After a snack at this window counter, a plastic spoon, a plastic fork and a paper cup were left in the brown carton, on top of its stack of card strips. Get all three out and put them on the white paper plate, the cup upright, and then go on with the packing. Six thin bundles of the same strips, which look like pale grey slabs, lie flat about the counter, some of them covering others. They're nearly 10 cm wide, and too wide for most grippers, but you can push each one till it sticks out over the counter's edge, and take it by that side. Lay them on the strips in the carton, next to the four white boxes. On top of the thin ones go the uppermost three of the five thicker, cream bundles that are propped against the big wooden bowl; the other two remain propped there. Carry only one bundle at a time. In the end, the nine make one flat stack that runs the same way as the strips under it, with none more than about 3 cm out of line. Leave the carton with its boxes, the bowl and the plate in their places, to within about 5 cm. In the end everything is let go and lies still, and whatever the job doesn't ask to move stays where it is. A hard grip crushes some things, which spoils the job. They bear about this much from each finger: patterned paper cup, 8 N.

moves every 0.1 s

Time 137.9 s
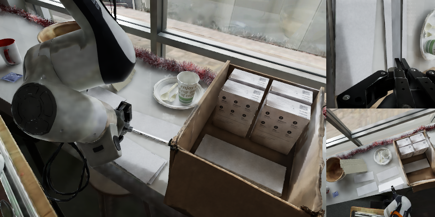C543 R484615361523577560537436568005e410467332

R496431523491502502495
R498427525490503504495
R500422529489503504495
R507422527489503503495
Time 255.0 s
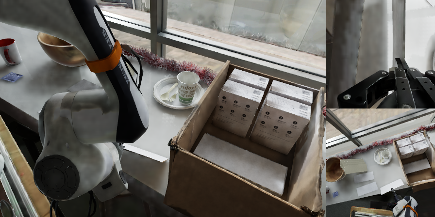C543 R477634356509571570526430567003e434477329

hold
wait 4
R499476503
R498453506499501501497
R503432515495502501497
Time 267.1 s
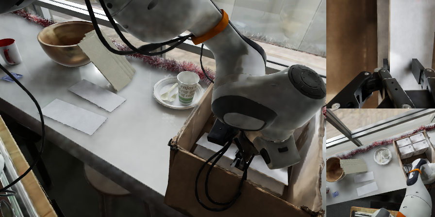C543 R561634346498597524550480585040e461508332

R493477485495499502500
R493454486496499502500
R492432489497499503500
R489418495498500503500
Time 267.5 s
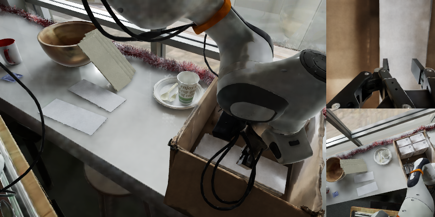C543 R563623343499597522548481585040e458504333

R483414502498498503500
R476416506498497503500
R461428515497492503500
R449438521497488502500
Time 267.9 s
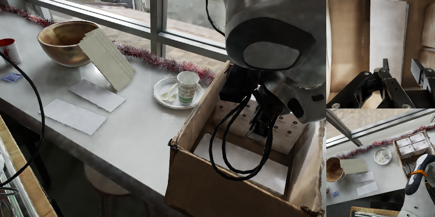C543 R561599346499597523544480588040e449492333

R443459525497485502500
R440474525497483501500
R440485523497482501500
R453492515497486500500
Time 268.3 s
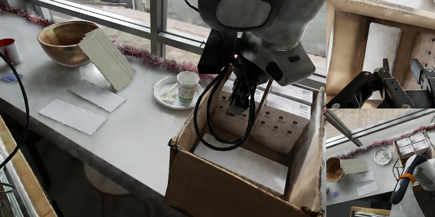C543 R547590355496598521530481594040e439482336

R457495515498487499500
R458496516498486497500
R457497519497485497500
R463496516497487497500
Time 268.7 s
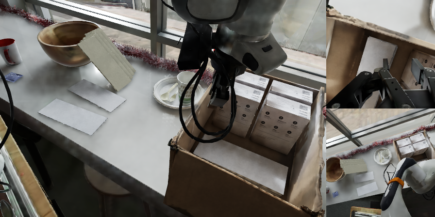C543 R537590361495598521517480597040e432477336

R466495514497488497500
R470495511498489497500
R473496509498490498500
R476496507498492498500
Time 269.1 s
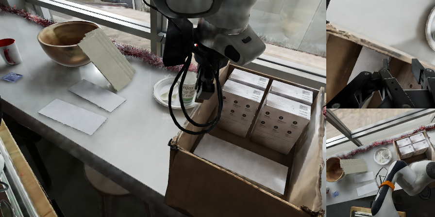C543 R530590366494598520507480598040e426473337

R480496506497493498500
R484496504497494498500
R486496504497494498500
R487496503498495498500
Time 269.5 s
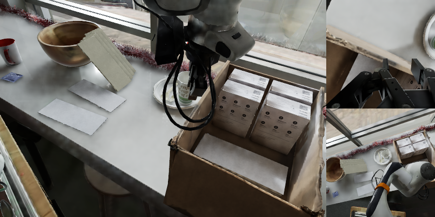C543 R526590368494598520502480598040e424472337

R488496503498495498500
R488496503498495498500
R490495502498496499500
R493495500498497499500
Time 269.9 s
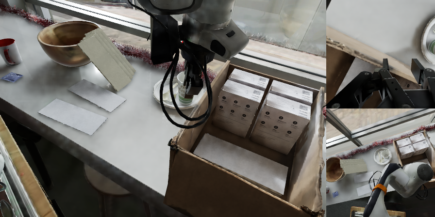C543 R523590370495598520499480598040e422471337

R495495499498498499500
R496496498498498499500
R497496498
R497496498
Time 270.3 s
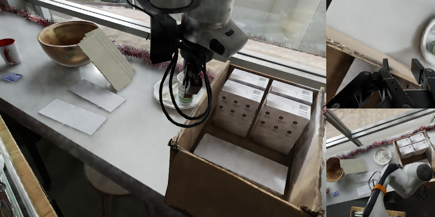C543 R523589370495598519497481598040e421471337

R497497499
R498498499
R499499498
R500500498
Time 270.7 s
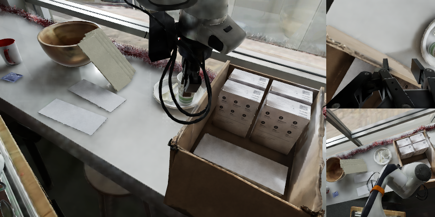C543 R522589370495598518496482598040e420470337

hold
hold
hold
hold
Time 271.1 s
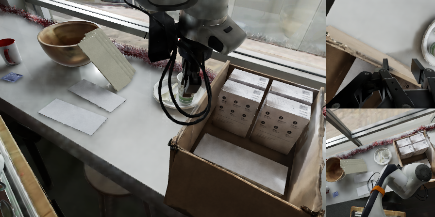C543 R522589369495598518496482598040e420470336

hold
hold
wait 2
R500502503e501501501
R495507512499498500500e501501504
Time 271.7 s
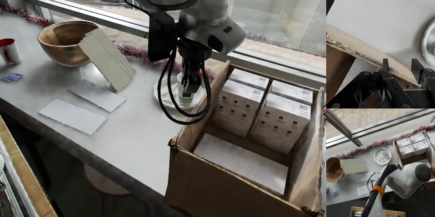C543 R522589370495598518496482598040e420470337

R487515525498495500500e502502508
R477524541497492500500e502503514
R466534556496490500500e503504520
R455542567495487500500e503505526
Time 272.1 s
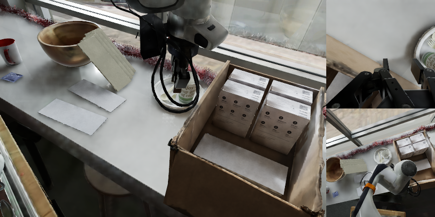C543 R514595382494599515488485598040e420471340

R444548572494485500500e502507530
R434552573494482499500e500507534
R423554571494480499500e496508538
R413555566494479498500e492508540
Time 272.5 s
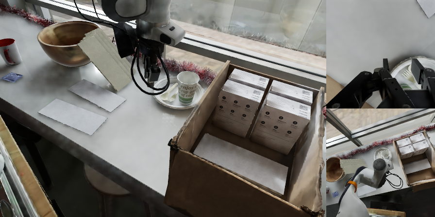C543 R492609406492599508469490595040e418472350

R404555560494477497500e486508542
R397553551494476496500e481509542
R393551541494475495500e476509542
R392548529495475495500e471509540
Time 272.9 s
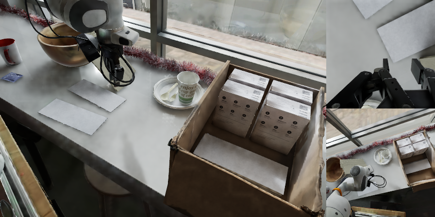C543 R458625424495600501446496584040e412474362

R393544518496475495500e467509537
R398540507497475495500e463509534
R405535497497476495500e461508530
R414531489498477495500e460508525
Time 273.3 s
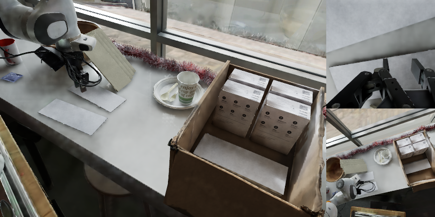C543 R423636428499600498425501566040e401476371

R424526484499479496500e461508521
R435523480499481496500e462507517
R447519479499483496500e466507513
R460515481499486496500e470506510
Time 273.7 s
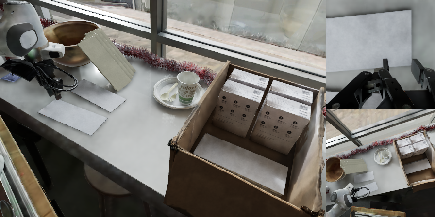C543 R400643422502600497413503550040e390478376

R473511484500489497500e477505508
R486508490500493498500e484504506
R498505495500496498500e491503504
R505504499
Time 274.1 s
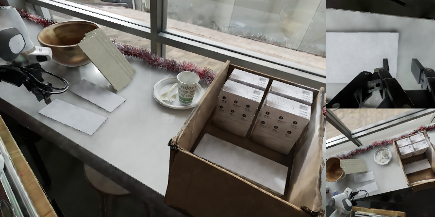C543 R392644418503600498410504543040e386478377

R508503501
R508503501
R507503501
R507503501
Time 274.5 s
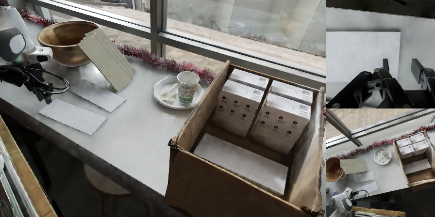C543 R393644418504600498410505543040e385479377

R505503501
R503503501
R502502502
R501501502
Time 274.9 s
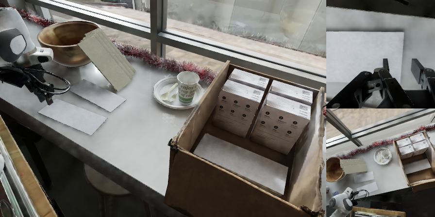C543 R394645418505600498410506542040e385479377

R501500503
R500500502
hold
hold
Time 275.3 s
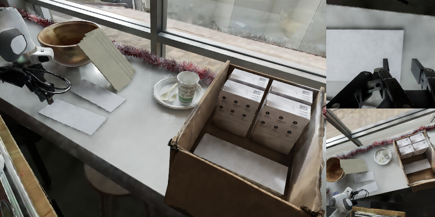C543 R394645419505600498410506542040e385480378

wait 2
R502506503
R504512506
R504515506
R504515505
R502513503
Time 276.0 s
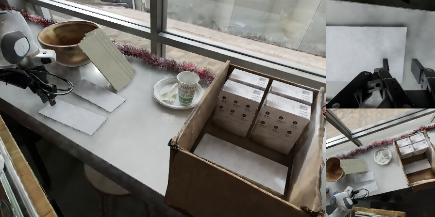C543 R395648420506600497410507542040e385482381

R500509502
R499506502
R498503502
R498502502
R498502502
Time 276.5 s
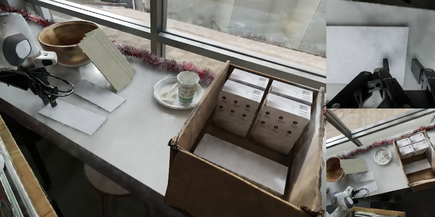C543 R396650420506600497410507542040e385483383

R500501501
R502501500
R504501498
R505501497
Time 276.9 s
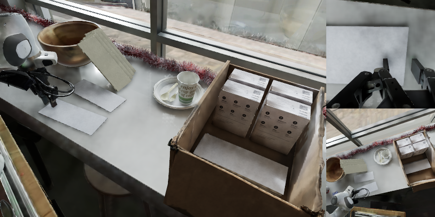C543 R396650420506600497410506542040e385483383

R507500496
R509500495
R510500494
R512500493
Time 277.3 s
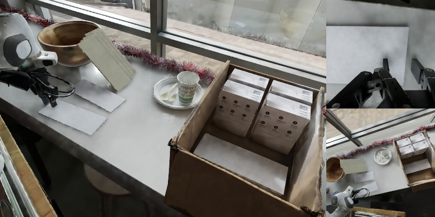C543 R396650420505600498409506542040e386483383

R515500491
R518500490
R520500487
R500500500
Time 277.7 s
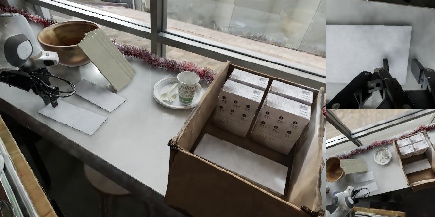C543 R397650420505600498409505542040e386483383

hold
R494500503
R494500503
R494499503
R495498502
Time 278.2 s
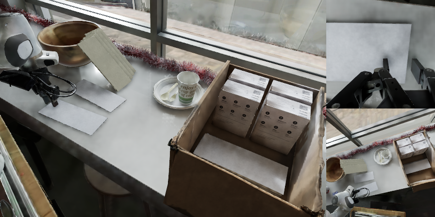C543 R397650421505600499409505541040e386483383

R497499499
R500499496
R502500495
R504500494
R505500493
R507500492
R509500491
R510501490
R513501489
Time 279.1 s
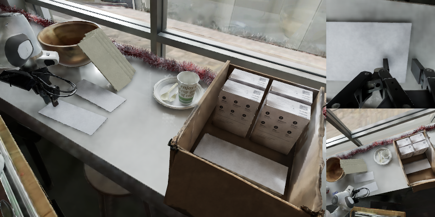C543 R397650421505600499409505542040e387483383

R515501487
R518501484
R521501482
R523501480
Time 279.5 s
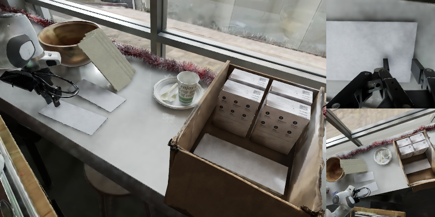C543 R399650420505600499409505542040e388483383

R524502479
R525502478
R525502478
R524502478
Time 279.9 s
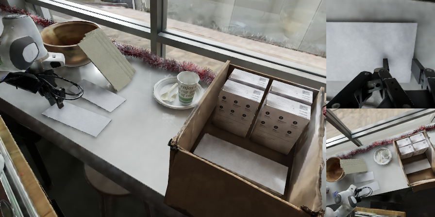C543 R404650418505600499409505542040e391483382

R524502477
R524502476
R500500500500500500500
R500500500
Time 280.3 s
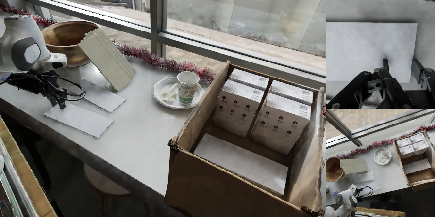C543 R405649417505600500409505542040e392483382

R497500501
R498500500
R498500500
R498499500498501500500
R498499500497501500500
R500499498497501500500
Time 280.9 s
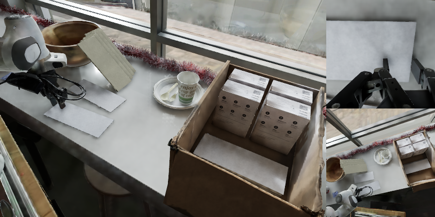C543 R405650418505600499409505541040e392483382

R502499497497501500500
R504499495
R505499494
R507499493
R509499492
R511499491
R512499490
R515499488
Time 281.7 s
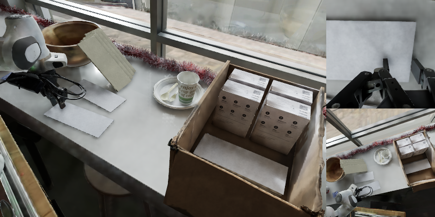C543 R405650418505600499409505541040e392483382

R518499486
R521499484
R523499482
R524499480
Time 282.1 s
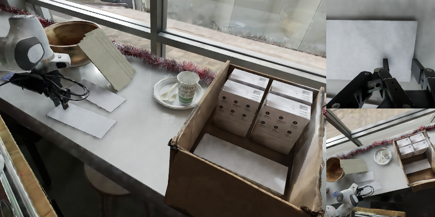C543 R409650417505600498409505542040e394483382

R525499477
R528499475
R529499474
R530499473
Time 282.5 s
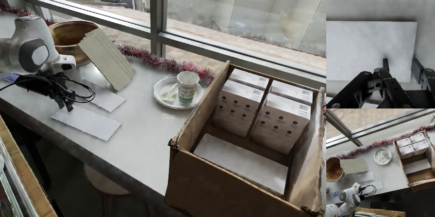C543 R414650413505600498409505542040e398483381

R531499473
R530499474
R529499474
R529499474
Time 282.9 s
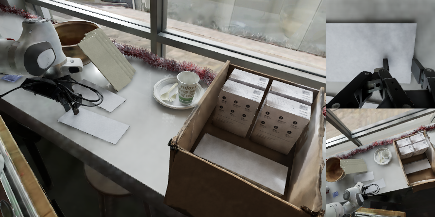C543 R422650409505600497409506542040e402483380

R528499474
R528499475
R528499476
R527499476
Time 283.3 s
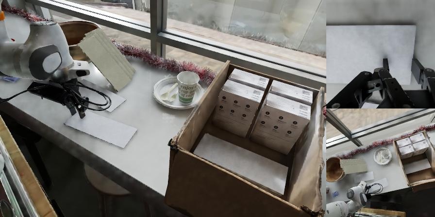C543 R429649404505600497409506542040e407482378

R527499477
R526499477
R525500477
R500500500
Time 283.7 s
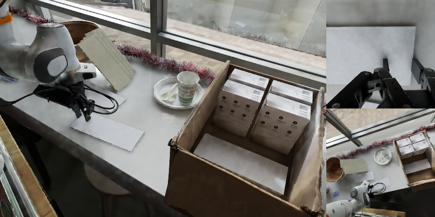C543 R434649401505600497410506542040e411482377

R500500500
R497500502
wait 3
R499499501
hold
R501499500
R503500498
R504500497
R506500496
R508500495
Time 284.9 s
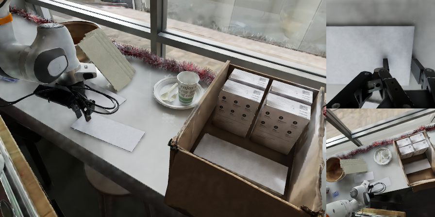C543 R434649401505600497409506542040e411482376

R510500495
R510500494
R511500494
R514500492
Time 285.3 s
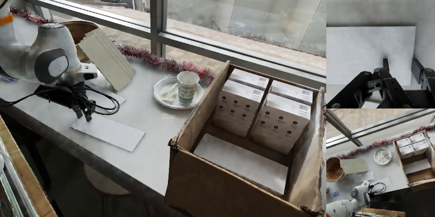C543 R435649401505600497410506542040e412482376

R517500491
R520500488
R523500487
R522500487
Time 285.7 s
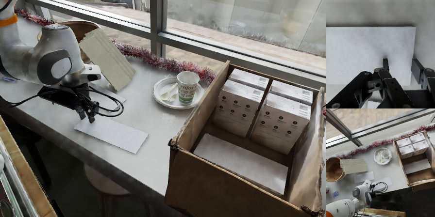C543 R439649399505600497410506543040e414483375

R522500487
R521500488
R521500488
R521500488
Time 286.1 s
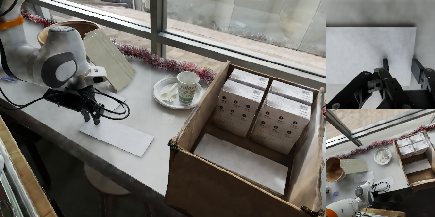C543 R444649396505600497410506543040e417483373

R520500487
R520501487
R519501487
R520501488
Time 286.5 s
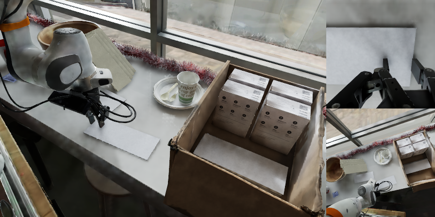C543 R449649393505600497410506543040e420483371

R519501488
R519501488
R519501488
R519500488
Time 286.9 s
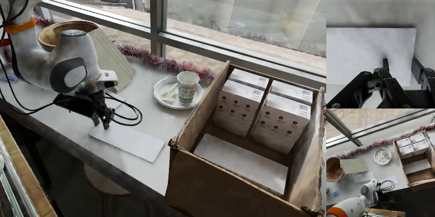C543 R454649391505600498410506543040e423483369

R518500488
R515501489
R512501490
R511501491
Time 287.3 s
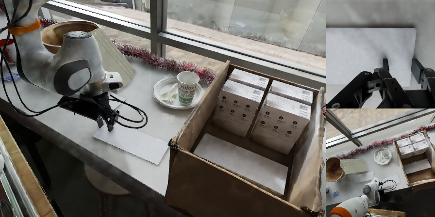C543 R457649389505600498410506543040e426484367

R511501491
R511500491
R513500489
R515500488
